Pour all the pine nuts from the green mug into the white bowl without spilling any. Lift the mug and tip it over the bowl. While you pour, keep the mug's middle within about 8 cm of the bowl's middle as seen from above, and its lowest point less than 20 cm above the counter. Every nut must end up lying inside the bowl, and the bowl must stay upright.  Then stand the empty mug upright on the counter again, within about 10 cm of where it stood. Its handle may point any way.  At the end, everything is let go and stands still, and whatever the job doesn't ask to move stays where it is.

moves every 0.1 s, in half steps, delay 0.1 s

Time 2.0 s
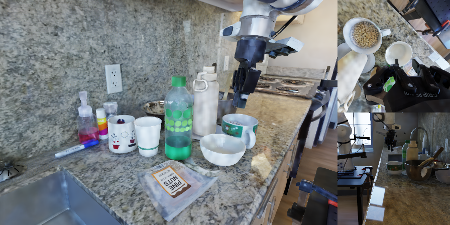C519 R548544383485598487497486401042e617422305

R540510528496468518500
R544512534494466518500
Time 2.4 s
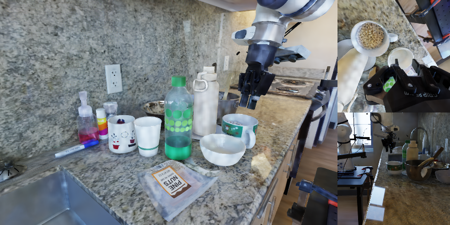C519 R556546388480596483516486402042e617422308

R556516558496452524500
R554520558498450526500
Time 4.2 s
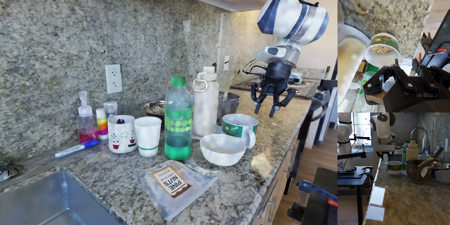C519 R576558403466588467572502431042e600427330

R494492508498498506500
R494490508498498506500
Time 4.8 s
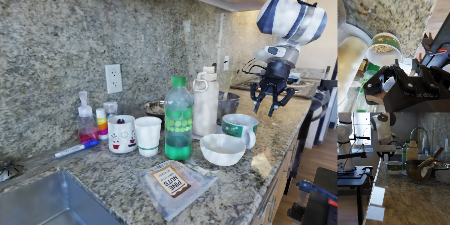C519 R576557404464587466572503431042e600427331

hold
hold
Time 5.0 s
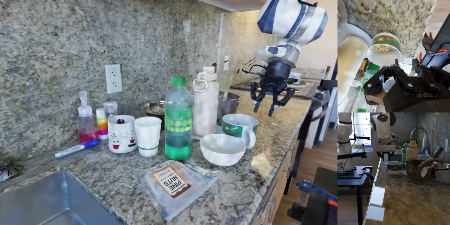C519 R576557405464587466572503431042e600427331

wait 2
R492514496
R484528492
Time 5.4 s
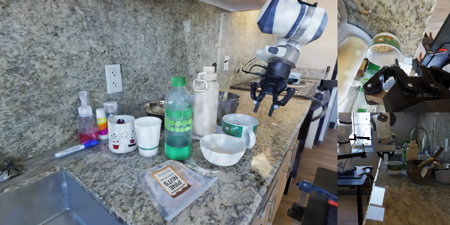C519 R576557405464587466572503431042e600427331

R478542488
R476550484
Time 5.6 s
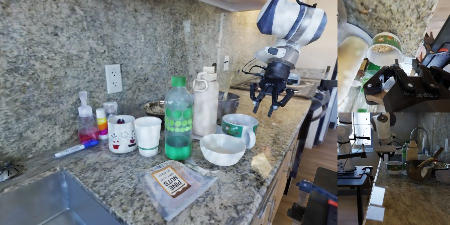C519 R574558404463586465572504431042e598428332

R480552486
R486542490
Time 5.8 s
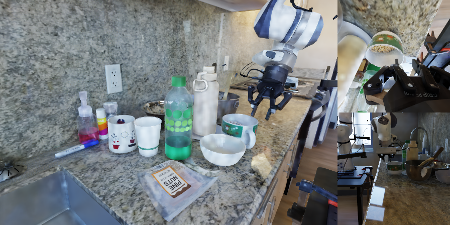C519 R572561403463586464572503431042e596429334

R490536490504500498492
R490530492504500498492
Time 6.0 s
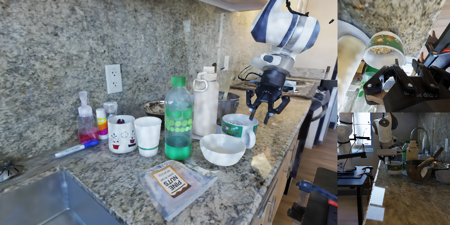C519 R572564402463586464573502431041e595429335

R492528492506500498494
R492528492506502498500
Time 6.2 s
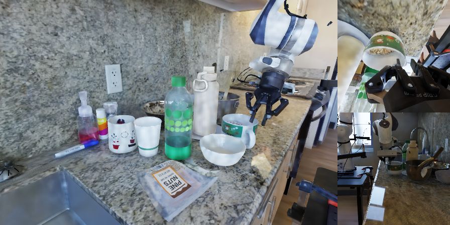C519 R571565402463585463573502432034e594430336

R492528490506502498495
R492528488506502498495
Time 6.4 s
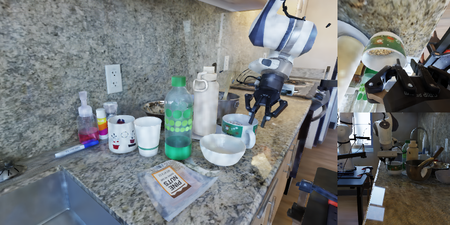C519 R570566402463585464573503431034e593430336

R494526490506500498500e510498500
R496520492506500496471e512496498
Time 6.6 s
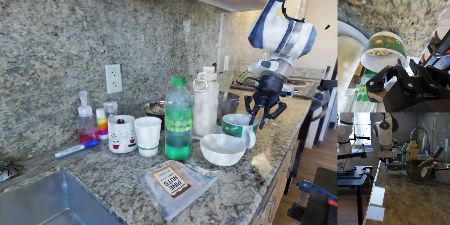C519 R570568401463585464573503431029e593430337

R500514494506500498471
R504510496506502496473
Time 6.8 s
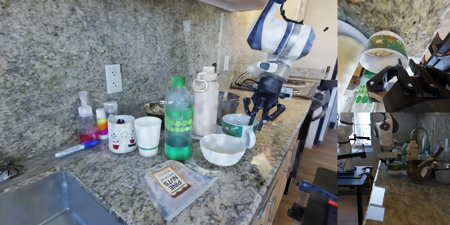C519 R569569401462585464573503432018e594431337

R506508496506502496482
R504508496506502496491
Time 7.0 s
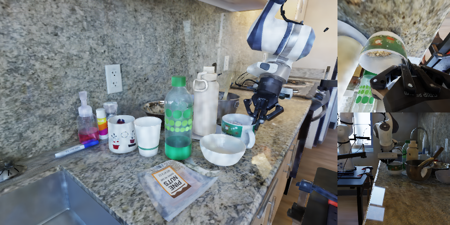C519 R569569401462585464573503431006e594430337

R504506496504500496494
R504506496504500496494
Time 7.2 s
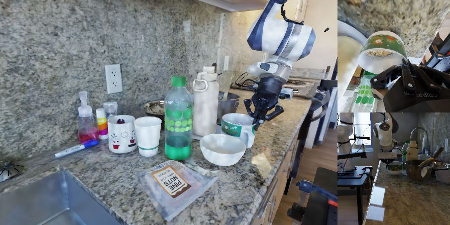C519 R569569401462586465573504431006e594430337

R504506496504500496494
R504506496
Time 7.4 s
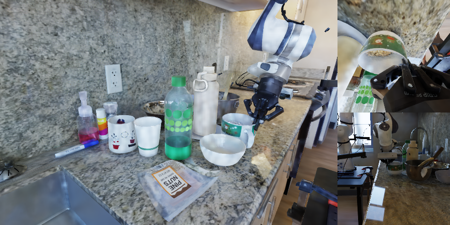C519 R569569401462586465572504431006e594430337

R504506496
R504506496
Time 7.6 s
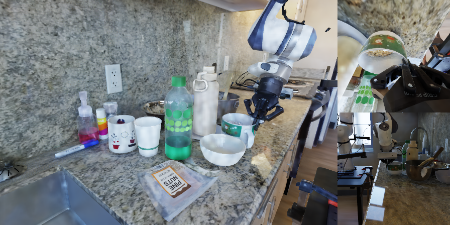C519 R569569401462586466572504431006e595430336

R504506496
R504506498
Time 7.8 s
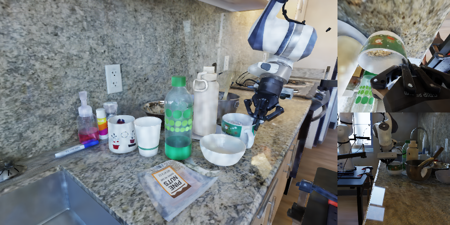C519 R569569401462586466572505431006e595430336

R504504498
R506504498
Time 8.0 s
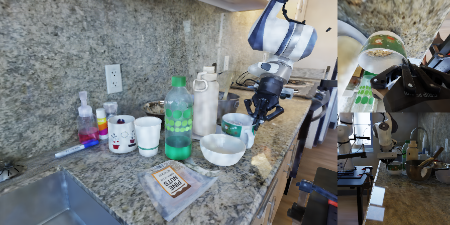C519 R569569401463586466573505431006e595430336

R504504498
R504504498
R506504498
R506504498
R506504498
R506504498
R506504498
R506504498
R506504498
R506504498
R506482498
R508458500
R506424496508502490494
R498392494516504484494
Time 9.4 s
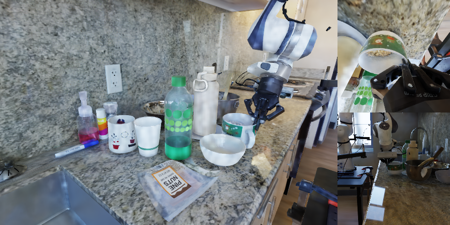C519 R571568401466588466573502432006e596429334

R484378484528508478494
R472374470536510476494
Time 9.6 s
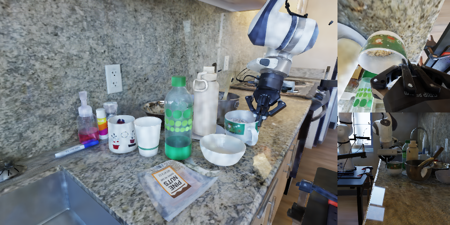C519 R572563402474592471573499432006e600426329

R466386454540510474494
R466398442540510474494
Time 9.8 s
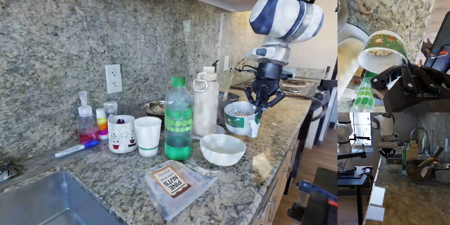C519 R570555401483597481572499431006e607423319

R468414438540510472494
R472426438540510470494
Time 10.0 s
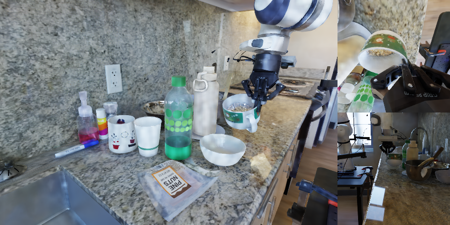C519 R566550397491599491571500430006e613422311

R478438438540512468494
R480446440542512466494
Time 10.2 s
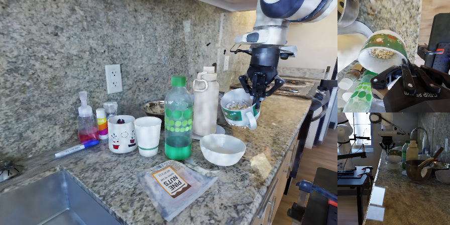C519 R563546392500600501571500429006e617422303

R484458444542512466494
R486466450538512468494
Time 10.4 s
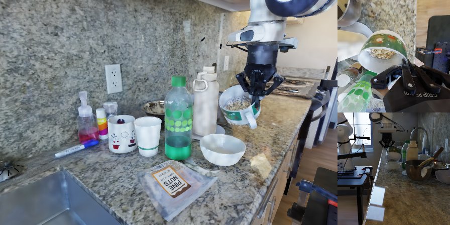C519 R560544387510599511570501429006e618422297

R496472464530512474494
R504476474524512476494
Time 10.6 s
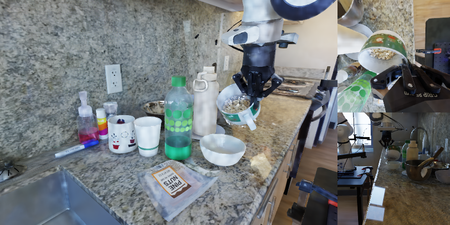C519 R557544382516597519569503428006e617423294

R510478482522512476494
R512478488520512478494
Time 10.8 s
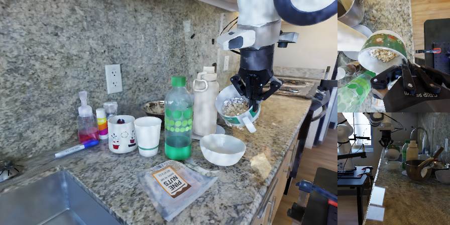C519 R556545379521595523569503427006e616423292

R510478490518510480494
R510476496514510482494
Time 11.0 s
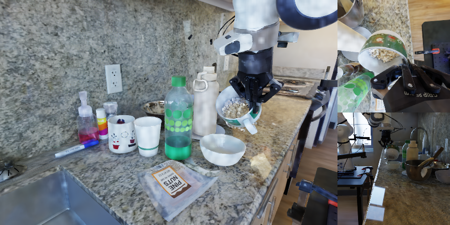C519 R556545377525593527568503427006e615423291

R512478500514510484494
R510480502514510484494
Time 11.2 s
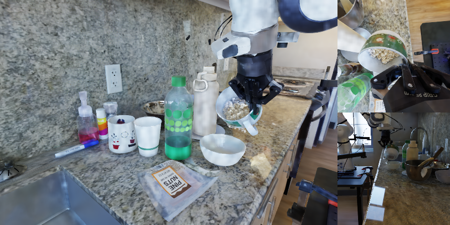C519 R556545376528591529568503426006e615423291

R508484502514508482494
R508484504512508482494
